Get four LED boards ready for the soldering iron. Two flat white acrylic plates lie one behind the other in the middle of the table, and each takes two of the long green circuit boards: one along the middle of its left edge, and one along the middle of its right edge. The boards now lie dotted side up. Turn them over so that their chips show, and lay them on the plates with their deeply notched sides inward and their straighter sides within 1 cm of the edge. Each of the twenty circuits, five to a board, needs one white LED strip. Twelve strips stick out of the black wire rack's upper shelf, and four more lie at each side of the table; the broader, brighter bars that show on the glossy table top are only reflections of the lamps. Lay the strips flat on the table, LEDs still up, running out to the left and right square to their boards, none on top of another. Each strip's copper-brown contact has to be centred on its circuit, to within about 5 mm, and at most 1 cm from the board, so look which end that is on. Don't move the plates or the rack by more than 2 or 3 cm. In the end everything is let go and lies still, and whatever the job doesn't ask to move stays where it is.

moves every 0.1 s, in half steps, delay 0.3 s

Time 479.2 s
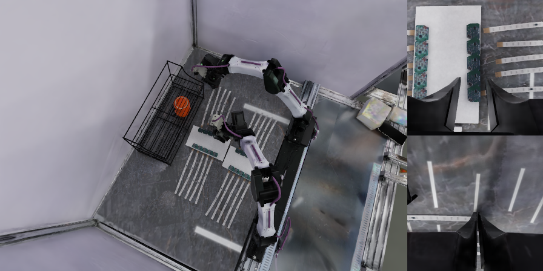C572 R515785415468594509530501596000 L518776341430565527537501593037

R496432553507502507500 L501542498
R483412568513502513500 L501536496
R487400580513502516500 L502534494
R497412577514500514500 L503534492
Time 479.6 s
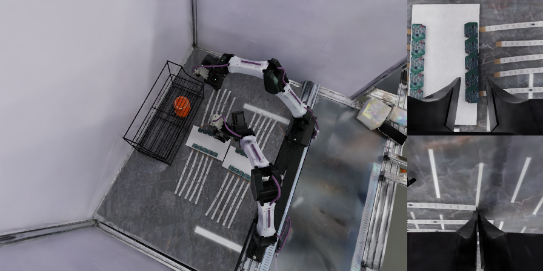C572 R520784411476597503529504595000 L518777341429565528537501593037

R508428568512500511500 L501534491
R520456549512498508500 L501534491
R519462539512498511500 L502532489
R514474536514498514500 L503524492
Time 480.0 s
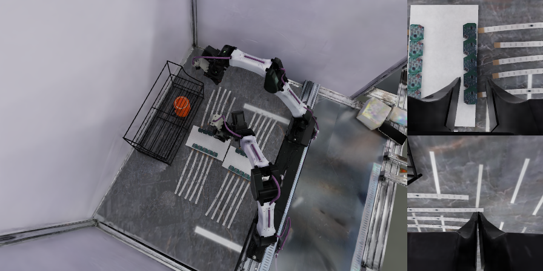C572 R520774416475597503530505595000 L518777342429564528537500593037

R505468539519500522500 L501508498
R482466553523500530500
R466470562527500532500
R456466566527500532500
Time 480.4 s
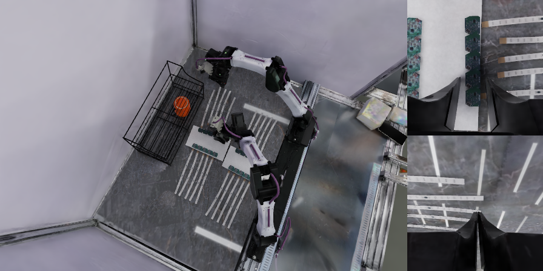C572 R529780413485599497530507595000 L518781341429565527537502593037

R456472566525500531500
R458472566523500530500
R459472564524500528500
R459476564523500527500
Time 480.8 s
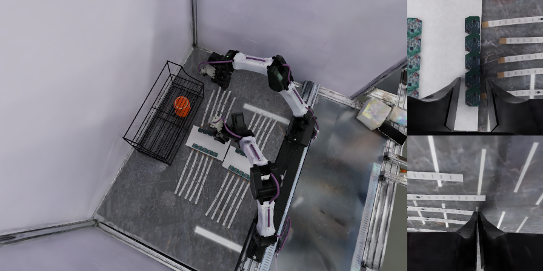C572 R531784412484599498530507595000 L518781341429565527536501593037

R459480564524500526500
R459486564522500524500
R459492564522500524500
R459494564520500523500
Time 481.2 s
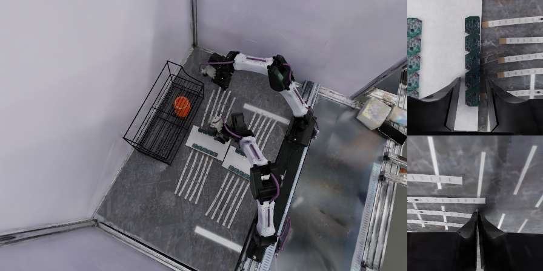C572 R531785412482598499530507595000 L518781341429565527536501593037

R459496564520500523500
R459500564520500523500
R459500564520500523500
R459500564520500523500
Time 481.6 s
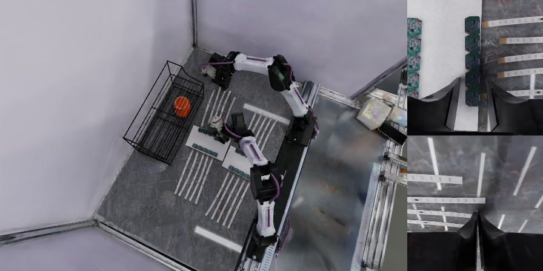C572 R531785412481598499530507595000 L518781341429565527536501593037

R459500564522500522500
R459500564522500522500
R459500564522500522500
R459500564522500522500
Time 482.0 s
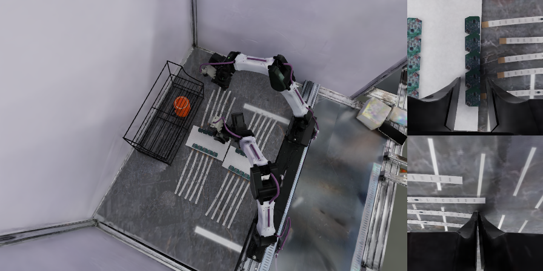C572 R531785412481598499530506595000 L518781341429565527536501593037

R459500564522500522500
R459500564520500521500
R459500564522500522500
R459500564520500521500
R459500564520500521500
R459500564520500521500
R459500564522500522500
R500500500500500500500 L500500500
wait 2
R499500509
R499500509 L500498500
R499500509 L500496500
R499500509 L500494500
R499500509 L500494500
R499500509 L500494500
R497500508 L500494500
R499500509 L500494500
R499500509 L500494500
R499500509 L500494500
R499500509 L500494500
R499500509 L500494500
R499500509 L500494500
R499500509 L500494500
R499500509 L500494500
R499500509 L500494500
R499500509 L500494500
R499500509 L500496500
R498498506 L500496500
R499496502 L498496499
R500494500500500500500 L498496499
R500494500 L500496500
R500494500 L500496500
R500494500 L500496500
R500494500 L500496500
R500494500 L498496499
R500494500 L498496499
R500494500 L498496499
R500494500 L500496500
R500494500
R500494500
R500494500 L498496499
R499496502
R498496503
R497496505
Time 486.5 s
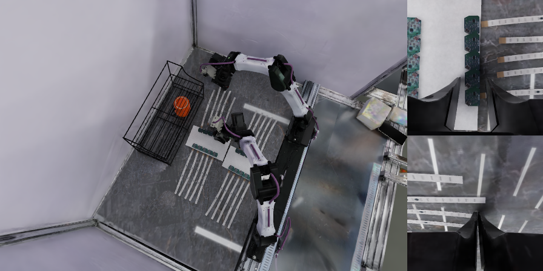C572 R531785412481598499530507595000 L518781341429566527537501593037

R492496509
R488496511504500505500
R483496515507500507500
R478496519508500510500
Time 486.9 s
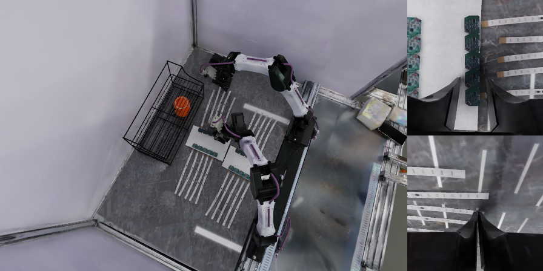C572 R533785410484599497530508595000 L519782341429566527537502593037

R478496519508500510500
R481496518508500510500
R486496514506500506500
R491496511504500505500
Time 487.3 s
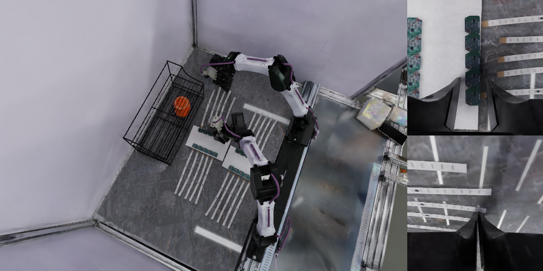C572 R534785409485599496530508595000 L519781341429566527537502593037

R493496510
R497496508
R502498504
R503498502
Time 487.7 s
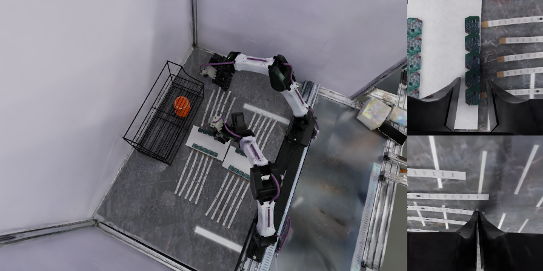C572 R532785411482598498530508595000 L519781341429566527537501593037

R504498501
R503498502
R504484501 L500502500
R504472501 L500504500
R504448498 L500506500
R507430497 L500506500
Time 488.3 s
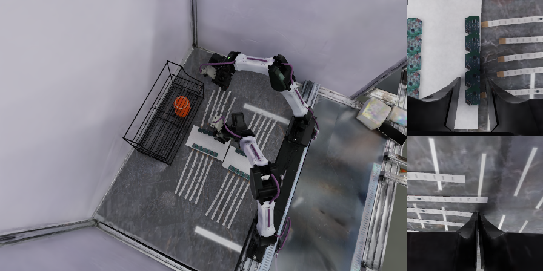C572 R531784411481598499530507595000 L519781341429566527537501593037

R507426493498506496514 L500508500499500502462
R511432488496514492505 L499508497497500501462
R510456478491528489505 L499508497497500501476
R509480472486542486500 L499508497497500501478
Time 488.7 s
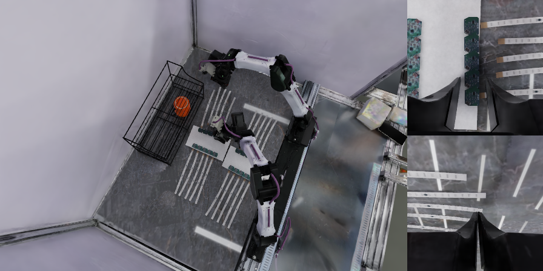C572 R529778412479598499530507595000 L518781341429565527537501593031

R509506465481550482506 L499508497497500501478
R508526460478556478506 L499508497497500501478
R507532457477558477506 L499506497
R503526456478560478500 L499504497
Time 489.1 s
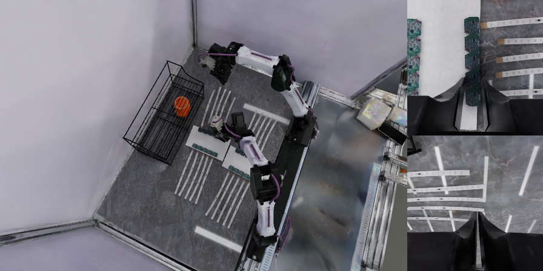C572 R528769412478598500540509591002 L518781341429565527537501593023

R499520458481560482500 L499502494497502501490
R498518460481560482500 L496502492497504501490
R498520460481562482505 L496504492
R496520459479562481505 L496502492498506499490
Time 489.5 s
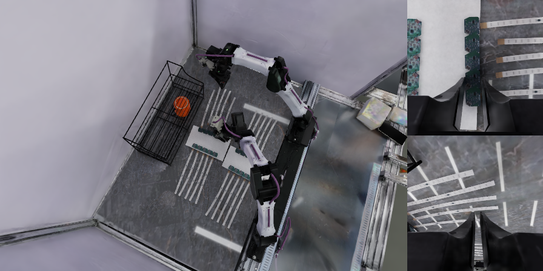C572 R527772408485599496563513577006 L518781341429565527537501593023

R497522457479562481505 L499502494498506499490
R496520456479560481500 L501502496498506499490
R494520455476560482500 L501500496
R492518454476560482500
